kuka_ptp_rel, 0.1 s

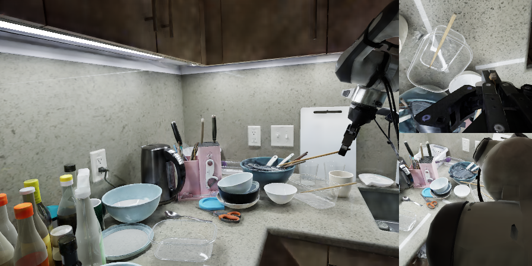R joints -19 18 -26 -105 31 126 -76, 532 -406 237, 31 10 -95, -29 96 1, 5. Camera 171 472 448, 79 -60 -15, -61 -79 -5

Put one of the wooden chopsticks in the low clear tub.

PTP_REL {A1 0.72, A2 -0.82, A3 0.62, A4 -0.98, A5 -0.54, A6 0.27, A7 0.33}
GRIP(0.0)
